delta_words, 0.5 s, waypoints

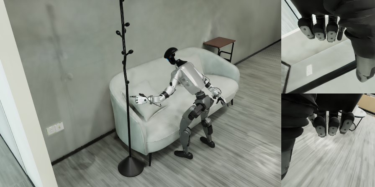R 784 1341 2081, -13 99 11, -86 -17 48, 91, tips -27 -51 133, -35 -166 122, -3 -86 83, 11 -90 81, 23 -97 75. L -68 1011 1740, -55 -2 83, -83 -3 -55, 74, tips -5 57 139, -8 153 136, 9 90 84, 21 93 81, 32 98 73. Camera 1915, -1 49 87, 100 3 0

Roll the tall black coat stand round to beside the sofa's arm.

done
